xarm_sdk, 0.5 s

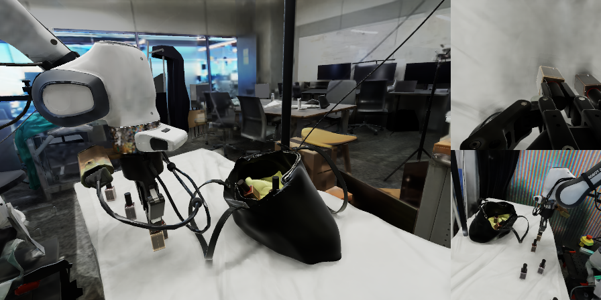R 407 -39 96, 2 -1 -100, 1 100 -1, 17. Camera 322 -469 389, 50 80 -32, 84 -55 -5
arm.set_servo_cartesian([407.1, -39.1, 95.9, -179.3, 1.0, 179.5])
arm.set_gripper_position(168)

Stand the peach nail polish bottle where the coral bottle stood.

arm.set_servo_cartesian([402.0, -40.4, 70.1, -180.1, 0.2, 180.0])
arm.set_gripper_position(1)
